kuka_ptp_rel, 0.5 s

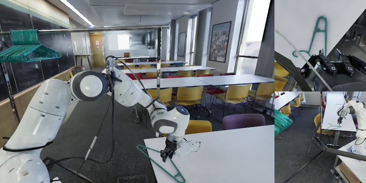R joints 1 33 -22 -105 35 130 -120, 608 -168 106, 4 22 -97, -98 22 1, 49. Camera -24 -522 734, 70 65 -29, 67 -74 -2

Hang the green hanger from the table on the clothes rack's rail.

PTP_REL {A1 -0.49, A2 1.45, A3 0.34, A4 1.99, A5 -0.18, A6 -0.97, A7 -0.57}
GRIP(49.6)
